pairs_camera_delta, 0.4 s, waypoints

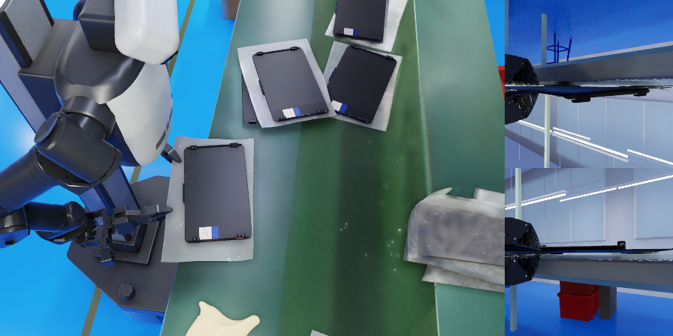R -254 131 1369, 97 -20 13, -1 53 85, 3. L -241 -23 1465, 76 56 -33, 1 -53 -85, 3. Camera 1242, 0 -53 -85

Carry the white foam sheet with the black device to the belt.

R: position x=+3 y=-28 z=-46 rotation rx=+0.1 ry=+0.2 rz=+0.0 grip=-3 | L: position x=+3 y=-28 z=-47 rotation rx=-0.4 ry=+0.2 rz=-0.2 grip=-3
